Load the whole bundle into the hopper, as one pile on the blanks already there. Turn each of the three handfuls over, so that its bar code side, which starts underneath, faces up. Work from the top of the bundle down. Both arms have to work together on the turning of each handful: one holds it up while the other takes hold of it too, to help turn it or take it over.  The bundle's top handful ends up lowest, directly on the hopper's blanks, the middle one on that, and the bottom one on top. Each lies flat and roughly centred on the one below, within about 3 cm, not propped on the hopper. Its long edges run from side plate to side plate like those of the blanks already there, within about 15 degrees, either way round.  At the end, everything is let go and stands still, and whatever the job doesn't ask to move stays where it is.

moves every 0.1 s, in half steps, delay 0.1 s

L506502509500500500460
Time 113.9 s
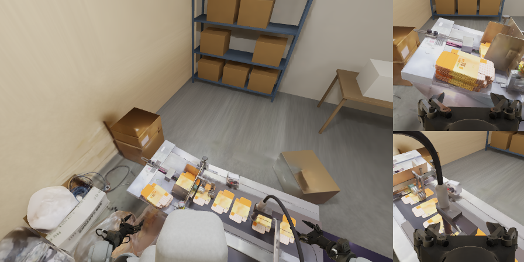C545 R640754333466560573591502541090e607727209 L415789350528557577594498467085e403746207

L512502520500500500460
L529504545500500500465
L541508564500500500484e445534563
L555510583502502500494e434544590
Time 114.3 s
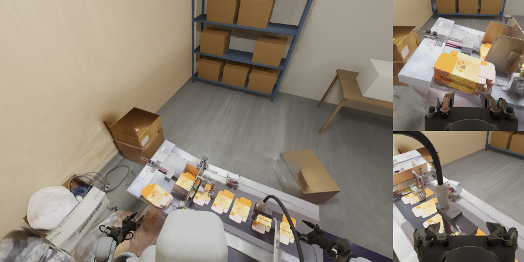C545 R640754333466560573591502541090e607727209 L420789358527557577595498468046e398750215

L560516590
L565514597497506505500
L563512598494508511500e336452684
L558518593490512522500e347424721
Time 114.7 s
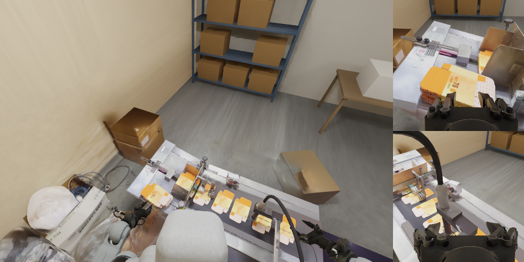C545 R640754333466560573591502541090e607727209 L433792379527561575594502465045e376750247

L560520592488514525500
L555518597489514529500
L552522600489514529500
L548528603488514531500e508410724
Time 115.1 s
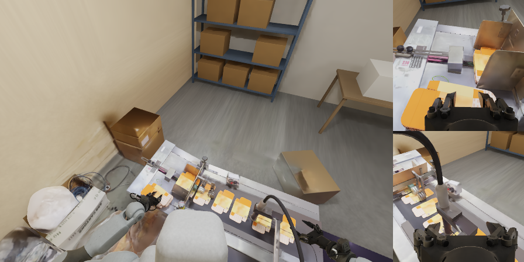C545 R640754333466560573591502541090e607727209 L444795394524569569590510458045e363738283

L542532612486514535500e532388730
L528528605490512534500e542392700
L516522597492510532500e548398668
L497510572497506525500e535422609
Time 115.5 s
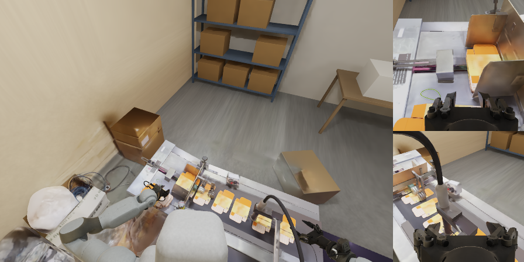C545 R640754333466560573591502541090e607727209 L453801410517577561583522449045e366726312

L487498539502500512500
L491506506
L500504500e501490506
Le501490506
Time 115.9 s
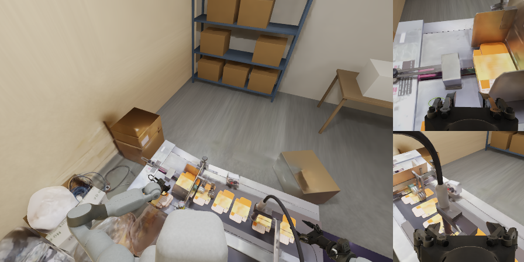C545 R640754333466560573591502541090e607727209 L451801412515578561583524449045e369720320

hold
hold
hold
hold
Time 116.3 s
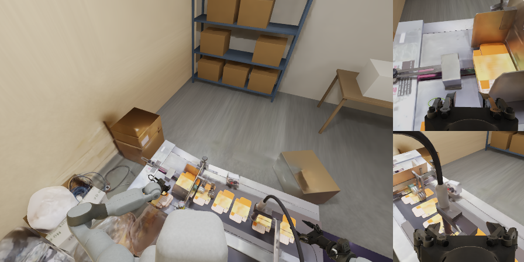C545 R640754333466560573591502541090e607727209 L451801412515578561583524450045e369719321

R498486500 L498510500
R494474503 L496518503
R489438506e511452492 L493542507
R483412507e515434491 L492562510e514494520
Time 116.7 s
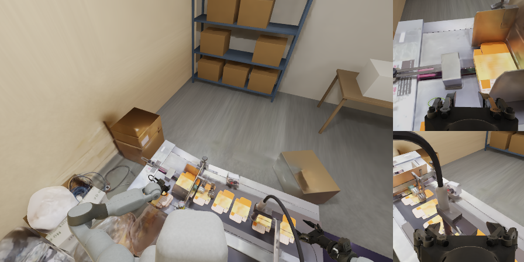C545 R639748333466558574592503540090e608724209 L451804414515577562583525450045e370719322

R481390508 L487570509496500501500e515492524
R478376510 L484562513
R474364513507492493500e522438510 L485540507
R474364513512486488500e523432512 L486528492
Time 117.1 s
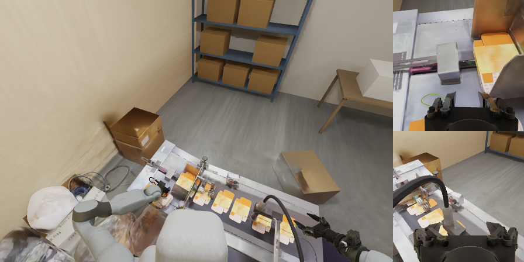C545 R634724335465558574591501542090e612714209 L449816415515578561583524449045e372719324

R472380513513480481500 L485512476
R465386517516476479500 L481504463e481478485
R442416525520474478460e513470514 L479502453e478474480
R420440531522472477460e504474501 L478504449
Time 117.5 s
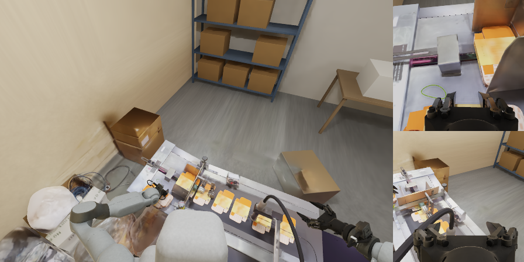C545 R624700339461553575580480556070e615707212 L445817409515577562583524449045e369718321

R395482534518472476470 L477506454
R379500539518472476489 L480508457
R365508540520470478500e498504498 L486504468
R363508540520470478500e503498504 L491500475
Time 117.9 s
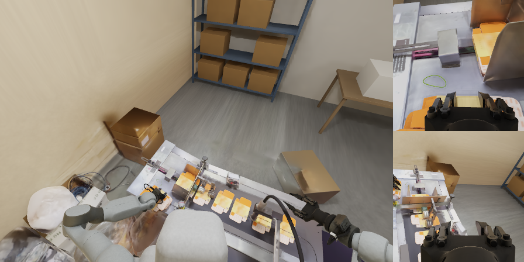C545 R604698346456549575566461565050e616706213 L443816404515577562583524449045e366715317

R367516538518472478500 L497472474
R367514540518470478500 L501446471e484468483
R367516542518470478500 L502434469505506503500e479464474
R368520545520470478500 L497436464509510506500
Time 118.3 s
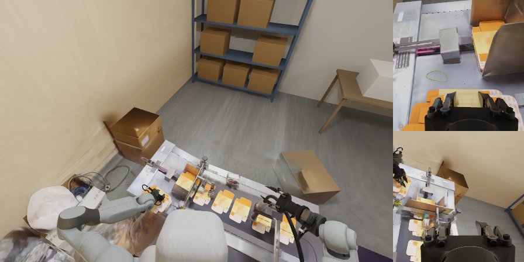C545 R579701355450547573546443568050e618706217 L442807400514577562582526449045e362712312

R372536547520468478500 L478460447519520517500
R379548549518468476500 L469472443531528525500
R386562554518470476500 L459486424539536533500
R386570554518468478500 L456488419544544540500
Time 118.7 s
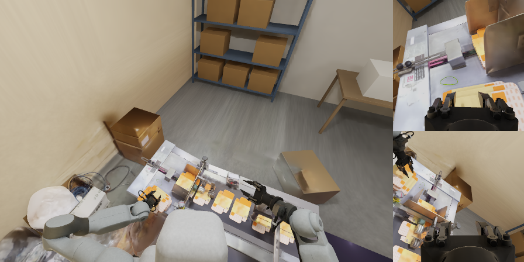C545 R557708366444545570521426564050e625705230 L435799391514563576564553444045e357707299

R386578552516468479500 L451494412545544542500
R386576554516468479500 L451494416545544542500
R384574553516468479500 L447498416545544542500
R384574555516468479500 L443498423545544542500
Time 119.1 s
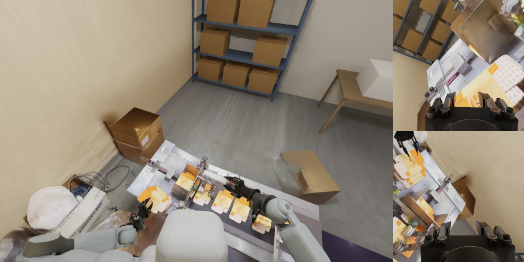C545 R537722378438545564496416555050e630702251 L427794376527538588523587456045e352704283

R384574555516468479500 L441518438547542544500
R384574555516468479500 L446532453547542544500
R384574555517468481500 L460560473540538541500
R386574554519470480500 L464572493538532538500
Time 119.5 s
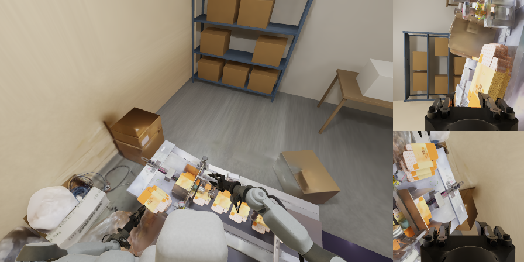C545 R516735390433547557472412539050e630703278 L418798367545517587486598487045e352704281

R388574554518470478500 L480566502526526528500
R386572552516470479500e447508640 L478556502516516517500e513542534
R399562548515474481500e446504620 L486530501508506509500e505526507
R412552541513476483500 L490514500
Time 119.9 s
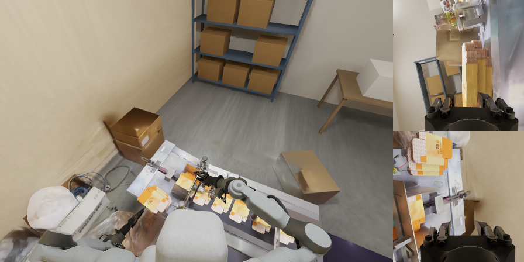C545 R495750402430551550452414519050e622706304 L415808367554512583473596504045e354712292

R442532527510484490500
R464520515505492495500
R484512503
R492506501
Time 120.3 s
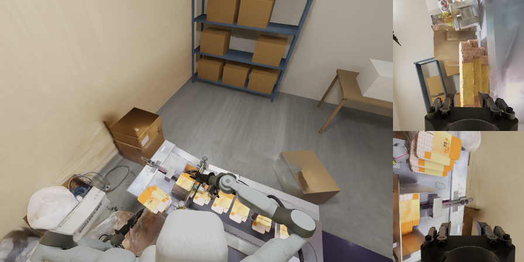C545 R489753405429551548448416513050e617706312 L415808367554512583472596504045e355713292

hold
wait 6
L503500506
L506502511
L514502522500500498500
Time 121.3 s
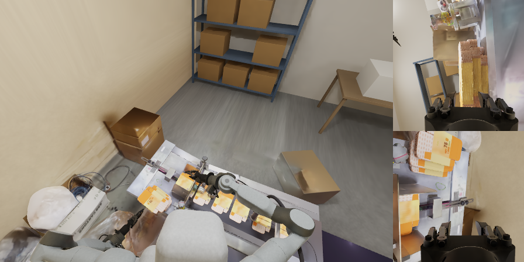C545 R489754405429551548448416513050e617707313 L415808368554513583472596503045e355713293

L522502532
L526502538
L524502538500502498500
L518500529
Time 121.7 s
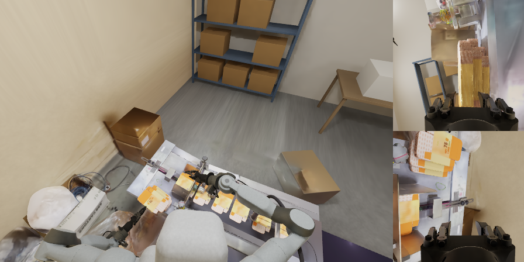C545 R489754405429551548448416513050e617707313 L420809375555513583473596503045e356715295

L510498520
L506500509500500498460
L503498506500500498460
L503498504500500498466
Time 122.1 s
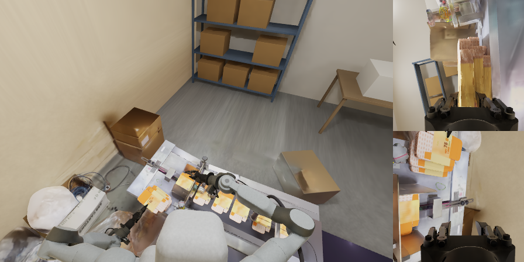C545 R489754405429551548448416513050e617707313 L420809376555513583473596503025e356716297

L503498504500500500475
L503498504500500500475
L502498502500500500475
L504488501
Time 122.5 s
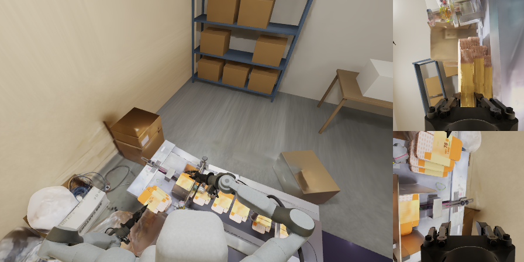C545 R489754405429551548448416513050e617707313 L420809376555513583473596503025e356714295

L506476501
L512446512499498496490
L521422523499498492490
L535398542498494480490e485470454
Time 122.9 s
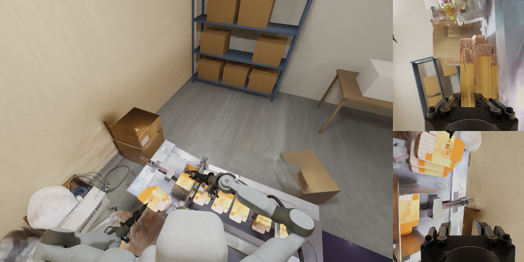C545 R489754405429551548448416513050e617707313 L422800380553514584476597499024e354711291

L543388555497490472490e491480461
L548386560495484462490
L548390560493482454490
L567408561493482452490
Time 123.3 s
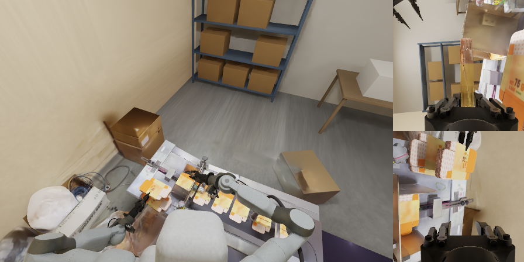C545 R489754405429551548448416513050e617707313 L428782390546507589499600493024e354709289

L578424558491482453490
L602452552491484453490
L610468552493482452490
L610488544492486459490e550586580
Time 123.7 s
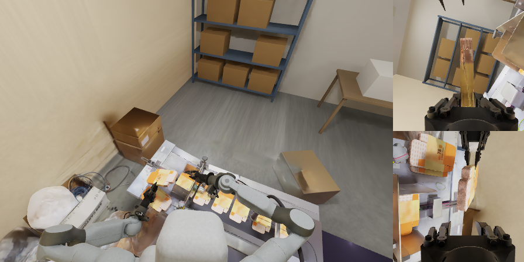C545 R489754405429551548448416513050e617707313 L445774403532501595534593488024e358716299

L597492537493486463490e552586561
L560494527495488474490
L542494518499494484490
L514494512501496494490
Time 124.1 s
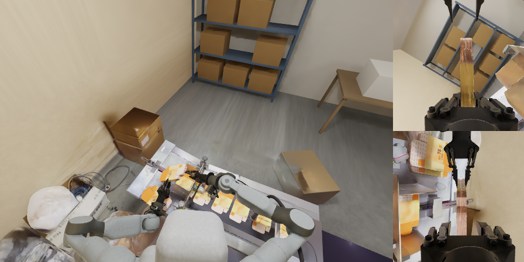C545 R489754405429551548448416513050e617707313 L459773408525500597552584486024e366729311

L507494503
L498494500
L500494500
L500494500
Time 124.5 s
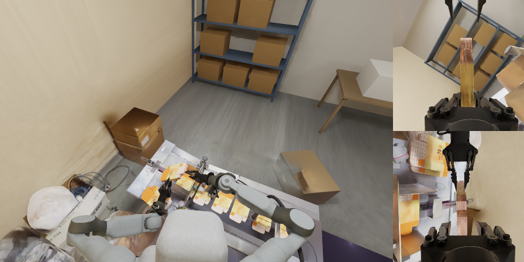C545 R489754405429551548448416513050e617707313 L460773409525500597552584487024e367730312

L500494500
L500494500
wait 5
R495504505
R488510510
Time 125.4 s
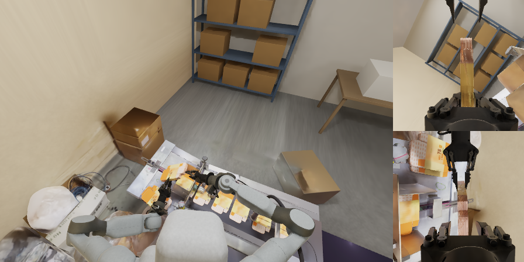C545 R488754405429551548448416513050e615707315 L460773408525499597552584487024e367730312

R469522520
R457532529
R449538532500500500500
R449540532502502498500
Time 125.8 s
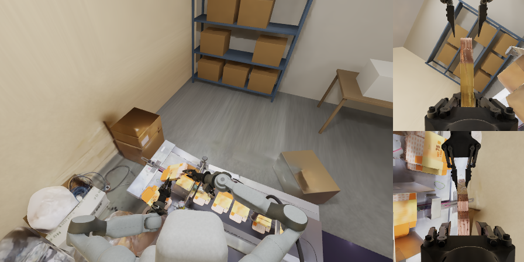C545 R482759411429551549448416513050e611709320 L460773408525499597552584487024e367730312

R459530522
R469520510
R487508507500500500460
R494504503500500500460
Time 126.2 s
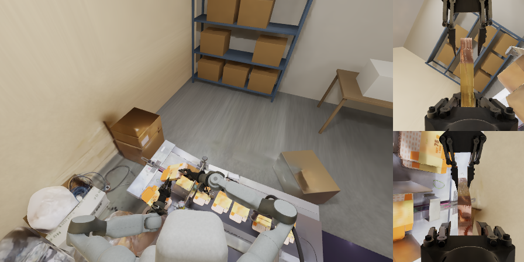C545 R476763414430552549447416513040e606711325 L460773408525499597552584487024e367730312

R498500500500500500461
R502502502500500500477
R502502502500500500477
R502502502500500500477
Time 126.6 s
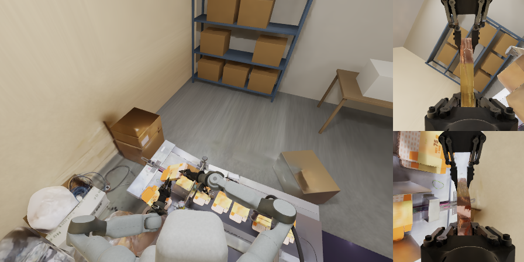C545 R475763414430551549447416512024e606711326 L460773408525500597552584487024e367730312

L499500496500500500522
L499500492500500500522
L492502469500500500520
R498496500 L488508447498500500506
R500494500504498499490 L486510439
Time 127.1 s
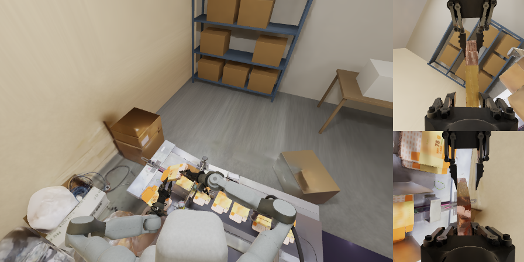C545 R476764414430552549447416512024e606711326 L458771402524498597553584489045e365729309

R500494500507496497490 L489508441494502501500
R498496500522484486490 L493506463491504504500
R498496498536472475490 L497502484487506507500
R498496500551462466490 L502494502487506509500
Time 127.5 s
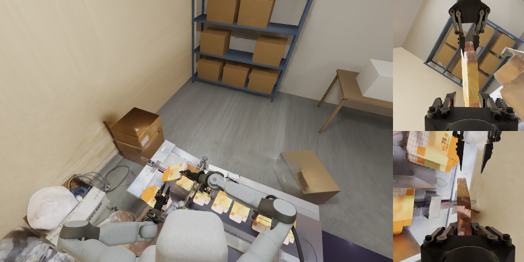C545 R476764414430551549436424488024e606708326 L457771396527504596550585482045e362724304

R498494500559456458490 L501490506487506509500
R498496500563452455490 L503488507487506509500
R498494500565450455490 L500486508487506509500
R498496502565452455490 L501486508487506507500
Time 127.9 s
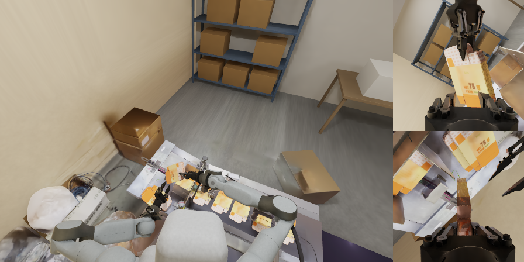C545 R476764413429552548430458442024e605703327 L457769398531513594544586473045e359719302

R498496500565452455490 L500488508487506509500
R498496498565452455490 L503488507487506509500
R498496500567452455490 L501486508487506509500
R498496500567452455490 L501486508487506509500
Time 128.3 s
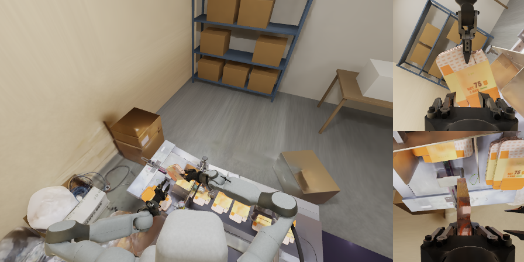C545 R477765414429552548456521413024e603693329 L458766399534525591537585463045e357714300

R498496498565452455490 L500486510487506509500
R498496500565452455490e476438511 L501488508487506509500
R496494501567452457490e471436510 L500486508487504509500
R498496500561456458490 L500488508487504507500
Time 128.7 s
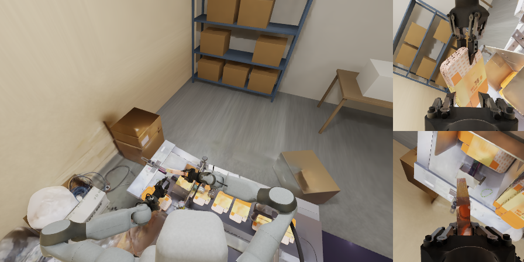C545 R477765414429552548499568427024e599684331 L458763401536535586530584454045e356711299

R498498498556460461490 L501488508489506506500
R496496499540470474490 L497494507493504505500
R496496499527480483490 L495496505495502505500
R498496502515492491490e484474503 L494504503
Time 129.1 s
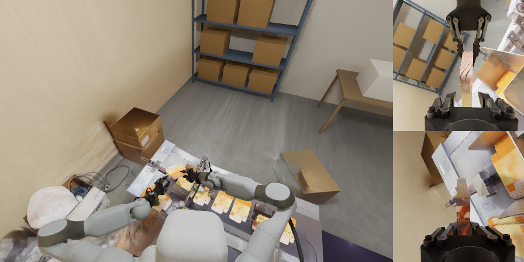C545 R477765414429552548524582448024e596678332 L459761402538540584526582449045e356709299

R498494500e488480502 L496502503
R498496498 L496506501
R498496500 L498506500
R498496500 L498508498
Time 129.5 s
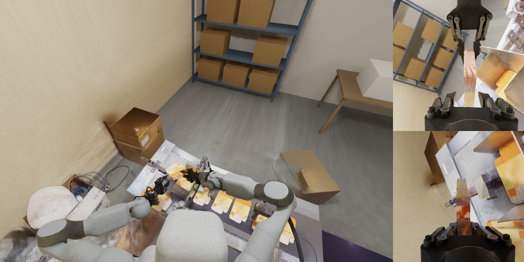C545 R477764414429551549525583450024e594675332 L459761402538540584525582449045e356709299

R496496501 L498508498
L498506500
L498506500
hold
hold
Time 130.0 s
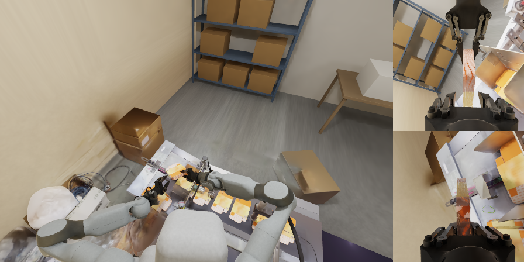C545 R477764414429551549525583450024e594675332 L458762402537540584525582449045e356709300

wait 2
L503502506
L506506511
L510512522
Re488480502 L513516534502500498500
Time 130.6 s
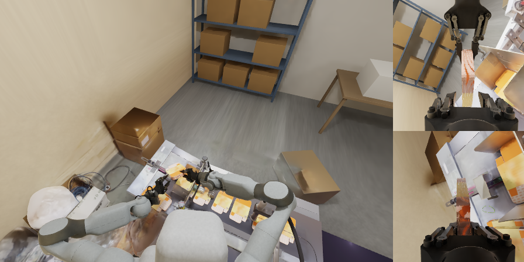C545 R477764414429551549525583450024e594675332 L460763404538540583525582449045e358710302

Re484476503 L513520538
L514520540
L512514530
L508508521
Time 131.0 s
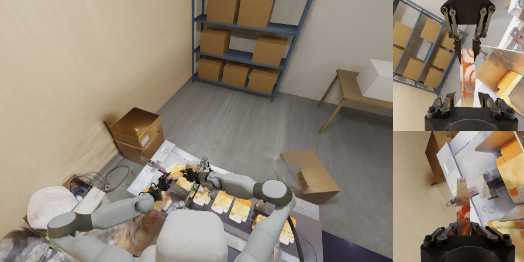C545 R476764414429551549525583450024e592673332 L463766411538540583526582449045e360712308

L502504510502500500460
Re490486502 L500500502502500500460
Re490486502 L500500500500500500466
L500500500500500500477
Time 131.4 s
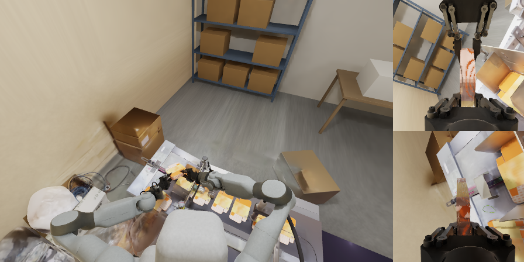C545 R476764414429551549525583450024e592672332 L463767413538539584526582449024e361713310

L498498500502500500477
L498498500502500500477
R506498497498500500527
R507496497498500500527
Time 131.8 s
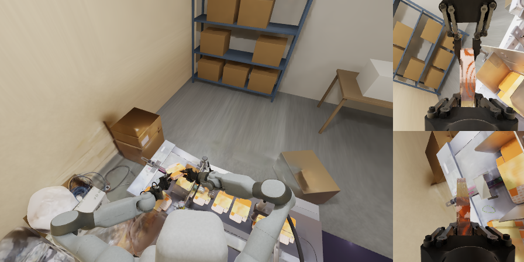C545 R477763414429551548525583450034e593670331 L463767412538539584526582450024e361713310

R528482485500500500523
R545474471500500500507
R560464464496504501500e542462445 L495500507503506504490e498484498
R564460463494506503500e545460438 L488504514505512507490e495480493
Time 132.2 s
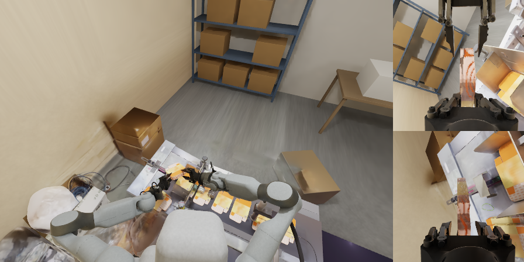C545 R484758408429551548524582448049e598668325 L463768413541539583523583450024e360711309

R548468473478516514500 L469508530513522516490
R532482484464528525500 L459512540516532521490
R515492493446540537500 L441520552519536525490
R506498497433546545500 L436518559522540528490
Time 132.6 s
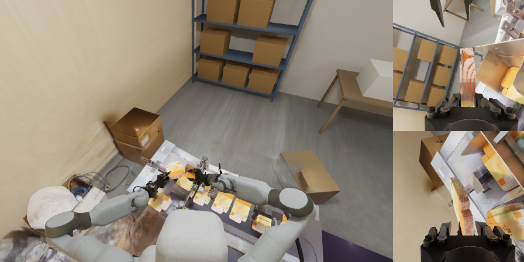C545 R489754405429552548494563423049e605668319 L457770420556536575498591458024e359708307

R502502500428550548500 L434524559522540530490
R504504501426552549500 L436524559524538528490
R502502500426552551500 L451536550522540528490
R502504500428554550500 L462548544522540528490
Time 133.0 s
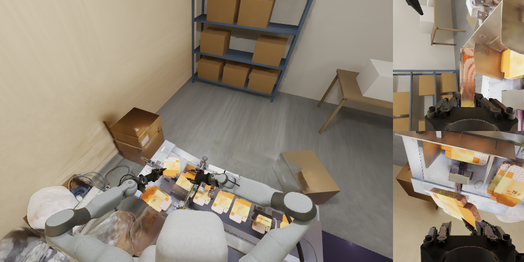C545 R489754405429552547453514413049e609674317 L449775427569537562471593477024e361708310

R502504502428554548500 L477558537522540528490e532530551
R501504496426552549500 L483570530522540528490e539536556
R502502498426552551500 L490574524521540526490
R502504498426552551500 L490572524521540526490
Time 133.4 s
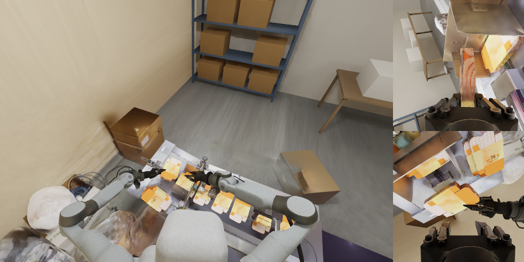C545 R489753405429551548430446454049e613682316 L448790432579544542448585509024e369713322

R501506496430550548500 L490562522516532521490
R499506496433548545500 L490550520514524518490
R499506496448536534500 L490530514508514511490
R500504498460526526500 L494514511503506506490
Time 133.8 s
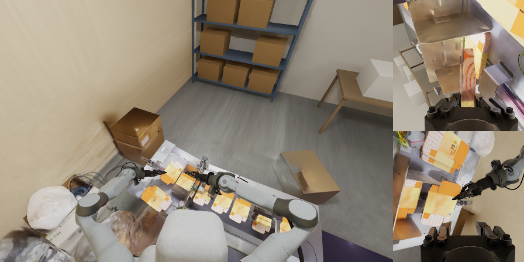C545 R489753405428551548444417504049e614687315 L447798434580550533442578525024e376716330

R500502500478516514500 L495504507
R502504500493506505500 L501498504
R502504498 L503496504
R502504498 L503496504
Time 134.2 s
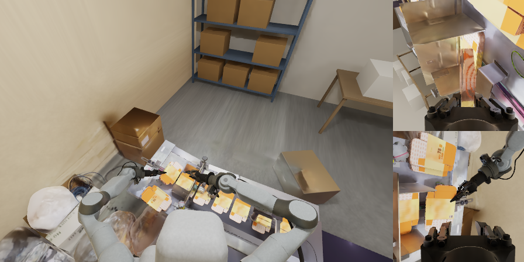C545 R489753405429551548448416512049e615688315 L446799434580550533441577525024e377716331

L503496504
L500496502
hold
hold
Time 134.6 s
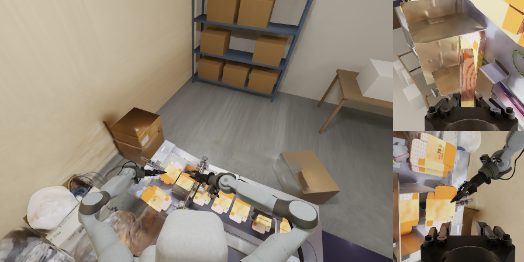C545 R489753405428551548448415512049e615688315 L447799435580550533442577525024e377716332

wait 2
L504502499
L507504497
L515512495
L525518491502500498490
L531522490
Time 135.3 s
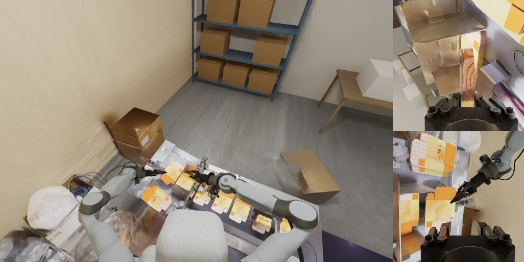C545 R489754405428551548448415512049e615688315 L449800435580549534442577525024e378717332

L533522492
L537520491
L541522488
L547528481498500498490
